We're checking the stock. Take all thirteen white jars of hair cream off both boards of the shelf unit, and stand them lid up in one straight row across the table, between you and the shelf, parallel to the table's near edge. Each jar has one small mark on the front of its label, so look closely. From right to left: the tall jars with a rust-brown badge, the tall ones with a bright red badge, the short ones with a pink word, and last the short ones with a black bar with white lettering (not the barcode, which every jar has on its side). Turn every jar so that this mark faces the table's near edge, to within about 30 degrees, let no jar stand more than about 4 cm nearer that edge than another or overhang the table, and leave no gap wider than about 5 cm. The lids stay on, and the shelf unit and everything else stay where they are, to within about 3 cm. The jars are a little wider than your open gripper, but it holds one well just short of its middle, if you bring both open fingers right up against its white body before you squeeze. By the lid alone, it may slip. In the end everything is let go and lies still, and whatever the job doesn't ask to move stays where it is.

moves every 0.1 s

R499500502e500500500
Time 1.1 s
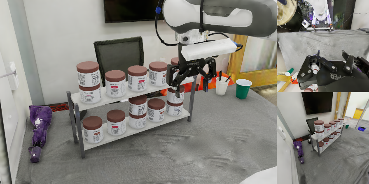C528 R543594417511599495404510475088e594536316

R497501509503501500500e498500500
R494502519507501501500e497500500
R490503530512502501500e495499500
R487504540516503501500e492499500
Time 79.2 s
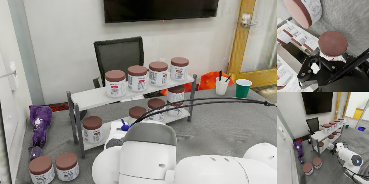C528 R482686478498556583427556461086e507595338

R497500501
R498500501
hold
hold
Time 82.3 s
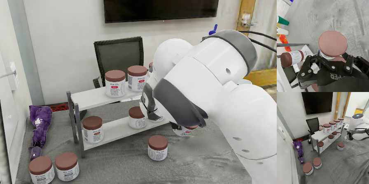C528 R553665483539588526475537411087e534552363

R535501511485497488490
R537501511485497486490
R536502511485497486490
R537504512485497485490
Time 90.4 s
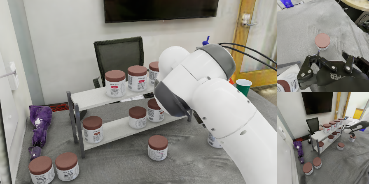C528 R584675496555583492482502402088e538568394

R466495503505517526500
R465494507505517525500
R463494510505517524500
R463494512506517524500
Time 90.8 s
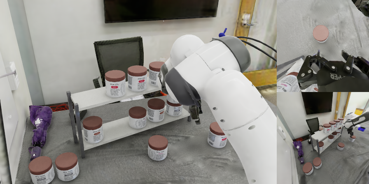C528 R576673499532594492468503405088e545562395

R463495513506517523500
R463495513507517523500
R464495515508517522500
R464495516510517522500
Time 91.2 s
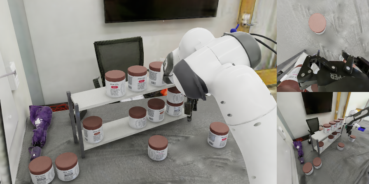C528 R567671502513599495456501410088e550559396

R465496516511517521500
R466497514511517521500
R468498511512517520500
R469498510512517520500
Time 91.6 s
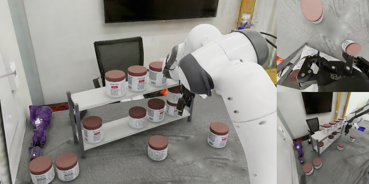C528 R557669509492599509441503419088e554556395

R469497509513516520500
R470497509513516519500
R471497509514515518500
R473497509514515517500
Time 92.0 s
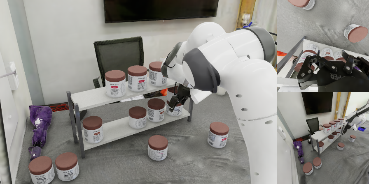C528 R547666515477594527428502430088e556553393

R476498507514513516500
R481499506513511513500
R486500504511509510500
R493502501507506507500
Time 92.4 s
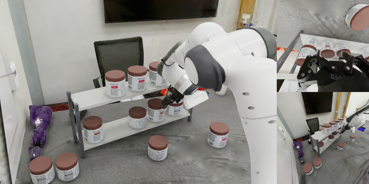C528 R539665518470585542420501440088e556552392

R496503500506504506500
R497503500505504505500
R497504501506504505500
R496504501506504504500
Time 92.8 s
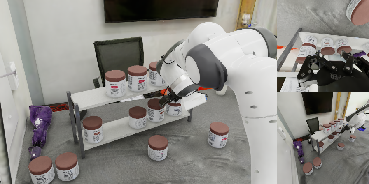C528 R537663519467581549417500444088e557552392

R496505501505504504500
R496505502505504504500
R498506502504503503500
R501506502503502502500
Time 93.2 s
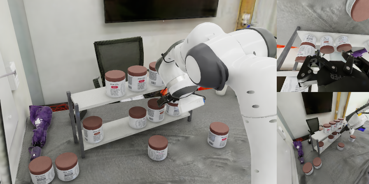C528 R535663519466578553415500447088e556552391

R503506502
R503506502
R503506502
R503506502
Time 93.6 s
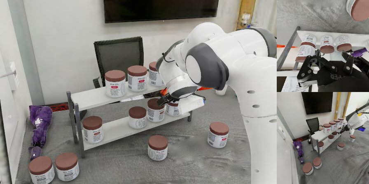C528 R535663519466577554415500447088e557552392

R503506502
R502505502
R501505502
R500505501
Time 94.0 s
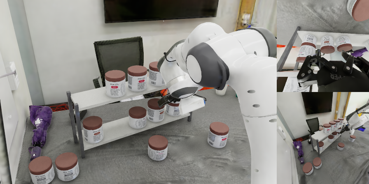C528 R536664519466576555415500447088e557552392

R499504501
R500503502
R500502502
R500501502
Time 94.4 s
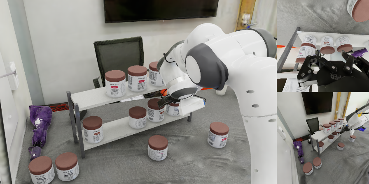C528 R535665519466577554415500447088e557552392

hold
hold
hold
hold
R497512506500500500492
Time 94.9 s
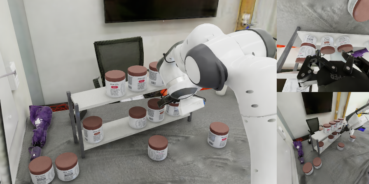C528 R535665520466577555415500447088e556553393

R493526512500500500492
R490537517500500499494
R487544522500499499506
R486546526500499499506
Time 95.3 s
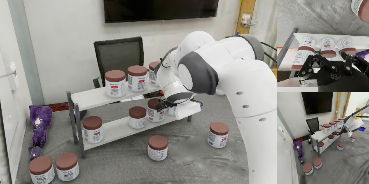C528 R533674523467577555415500448083e553559398

R485544528500499500506
R484534531
R482525533
R483514531
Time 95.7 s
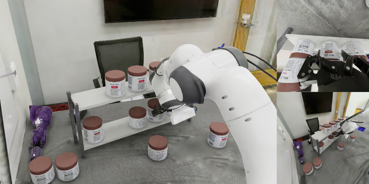C528 R529685530468577555415502447086e549570404

R483507528
R488503519
R492501512
R495501507
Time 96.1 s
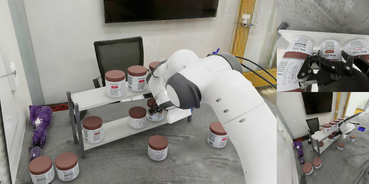C528 R526686535467576556415502448087e547575407

R497501504
R497501502
R497501502
R497500501498499501460
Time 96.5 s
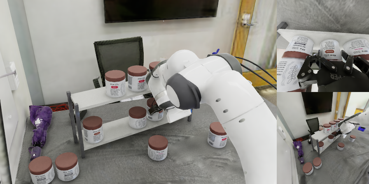C528 R526686536467577555415501448087e547575407

R498500501499499501460
R498500500499499501460
hold
R500492493
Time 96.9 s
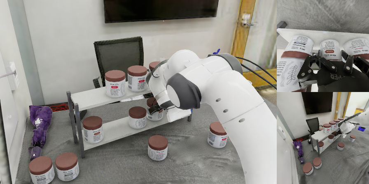C528 R526686536466577555415500447086e548575407

R503484488
R505477482
R507469476
R506470477
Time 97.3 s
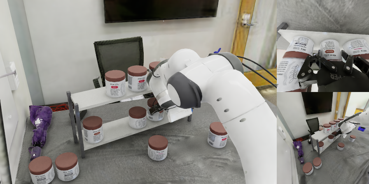C528 R527685535467577554415500447086e548574407

R504470480
R501473484
R500477486
R500479487
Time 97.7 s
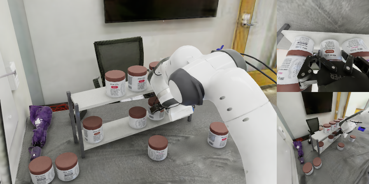C528 R527683533466577554415500447086e549571405

R500480488
R501481490
R502483492
R503489495
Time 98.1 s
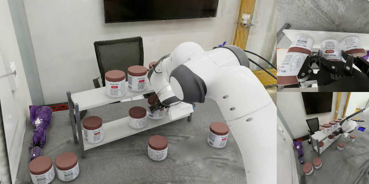C528 R527679531466577554415499447086e549568403

R503494498
R503500500
R501502502
R500503503
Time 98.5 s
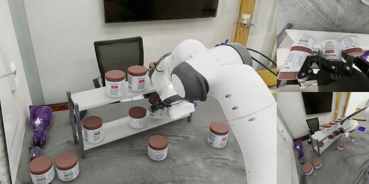C528 R528677529466577554415500447086e550566402

R499502504
R499502504
R499502504
R499502504
R499502504
R499502504
R499502504
R503496490
R507491477
R510486464
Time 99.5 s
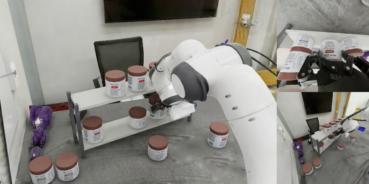C528 R528678528466577554416501446086e550565401

R516481453
R519476446
R521474444499501501490
R530474448499502501490
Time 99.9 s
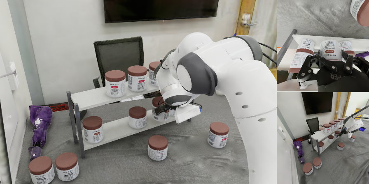C528 R533674519467577555415501447086e553558396

R537476453
R541479458500503501490
R546483469500503502490
R547486478500503502490
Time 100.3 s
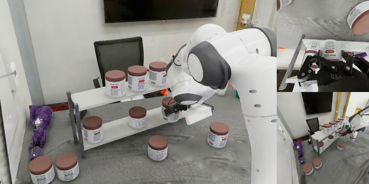C528 R546671511470577556413503450086e558550391

R546489485500503502490
R546490491500503503490
R545491495500502504490
R544492497500502504490
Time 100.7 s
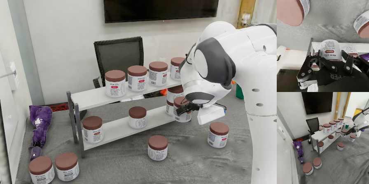C528 R561670512473577557411503454086e563549391

R545492498500502504490
R545492498499502503490
R543493499
R543494499499501502490
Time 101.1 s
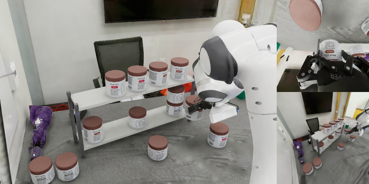C528 R575669514475577559410503457086e567549393

R544496500499502503490
R543497501499502503490
R544498503499502503490
R545499505499502502490
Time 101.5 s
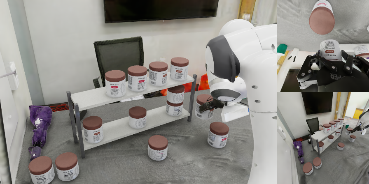C528 R589668515476577560408502460086e570549394

R545499508499502502490
R545499510499503502490
R546500511499503502490
R545500510499503502490
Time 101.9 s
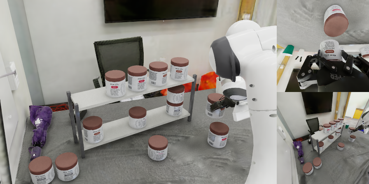C528 R603668517478576561407502463086e574550397

R546501510498503502490
R546501511498504502490
R546501511498504502490
R546501511498504503490
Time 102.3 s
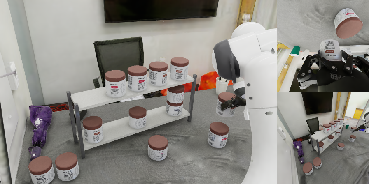C528 R617668520480576562406503466086e577553401

R547501511498504503490
R546501511498505503490
R547501511498505503490
R547501512498505503490
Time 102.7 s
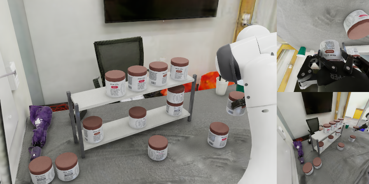C528 R632667522483576563405504469086e581557405

R546502512498504503490
R547502512498504503490
R548502511498504503490
R548502511498505503490
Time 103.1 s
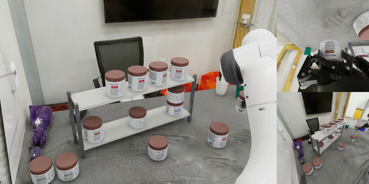C528 R645667525485576563404504473086e586562410

R548502511498505504490
R548502511497505504490
R548502511497504504490
R549502512497505503490
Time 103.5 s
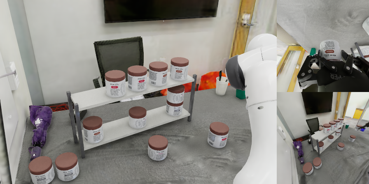C528 R660667528487576564403503476086e592567413

R550502512498505503490
R549503512498505503490
R549504512498504503490
R550504512497505503490
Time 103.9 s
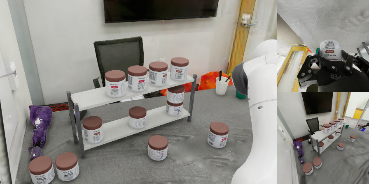C528 R674667531490576565402504480086e599574416

R549504511497505504490
R549508510497505504490
R550512509498504503490
R549515508498504503490
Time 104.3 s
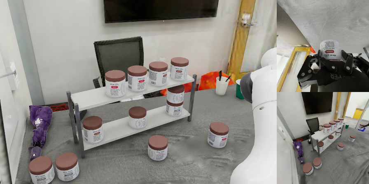C528 R688668533492576565401503484086e608582418

R544524505498504503490
R539532502498504504490
R534536501498504504490
R525542499499503504490
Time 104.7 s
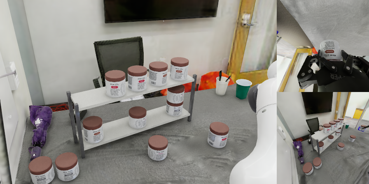C528 R699677532494577564401504486086e616592419

R518544497499503504490
R513544496500503504490
R511542496501503504490
R510539498502503503490
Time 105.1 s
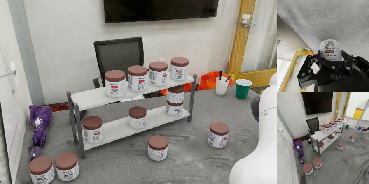C528 R701691529492579561401501486086e620601419

R509532500503502502490
R509525502504502501490
R508516504504502501490
R508510505504502501490
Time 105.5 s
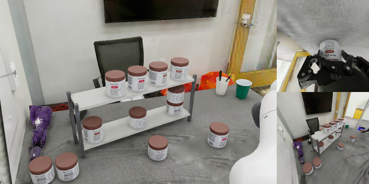C528 R702700528492579561401501486086e622606419

R507504505504502501490
R507503503503502501490
R506503502503502501490
R506503502502502502490
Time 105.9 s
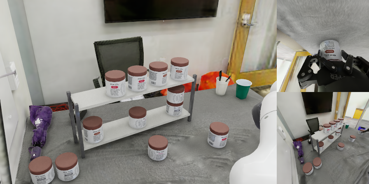C528 R702700529492578562401501486086e622608419

R506503501502502502514
R506503501502502502500
R506502500502502501500
R504502500
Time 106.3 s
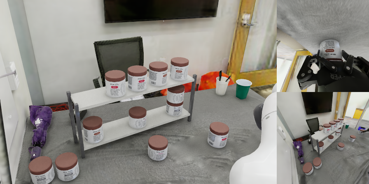C528 R704699530492577564401501487088e624608418

R502505498
R499506498
R499506498
R498505498
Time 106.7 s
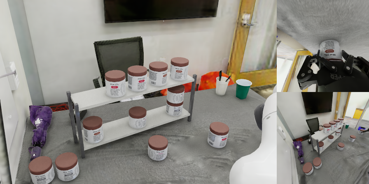C528 R704700530493576564401500488088e624609418

R498504498
R498502499
R499497495
R499492491
R500483484
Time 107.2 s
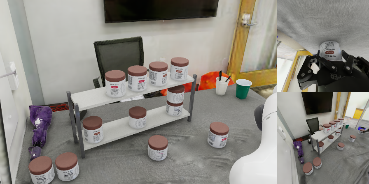C528 R704701529493576564401501488088e624608418

R500475477
R500457470
R497443466
R493432463
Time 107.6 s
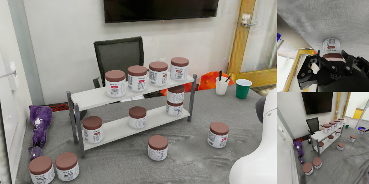C528 R709691525496576565401503490088e623600417

R488429460498499503500
R483449464497498504500
R480472470497497504500
R480491475496497504500
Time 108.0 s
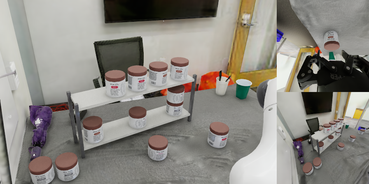C528 R710675521496574567401503490088e620587415

R481502479496497503500
R483503482496497503500
R485500484496498503500
R489498485497498503500
